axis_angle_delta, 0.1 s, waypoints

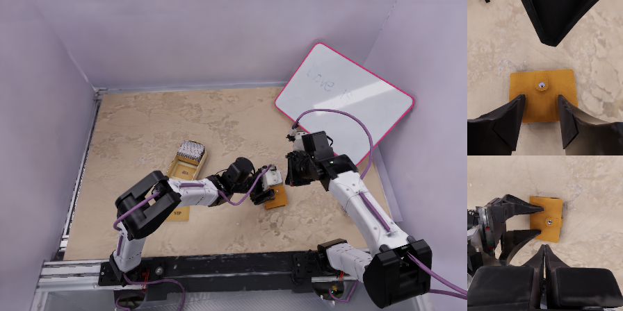R 245 -201 129, 40 32 -86, 21 -94 -26, 0. L 245 -157 39, 10 -88 -47, -99 -10 -1, 50. Camera -86 -27 938, 47 0 -88, -4 -100 -2

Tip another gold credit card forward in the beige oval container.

right position: -1.8 -1.6 1.8; rotation: -0.81 -0.41 -0.42 9.0
left position: -0.3 0.6 1.1; rotation: 0.93 0.18 -0.32 1.6; gripper: 5.0
